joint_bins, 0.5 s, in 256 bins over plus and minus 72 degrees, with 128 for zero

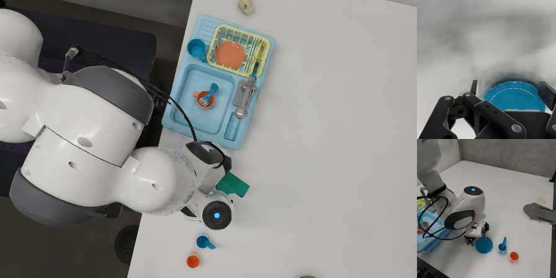R joints -16 46 -4 -124 11 168 86, 470 -197 14, -3 0 -100, 91 -41 -3, 86. Camera 434 -72 1053, -1 6 -100, 98 20 0

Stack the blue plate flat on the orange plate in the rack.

127 128 129 128 127 128 128 249
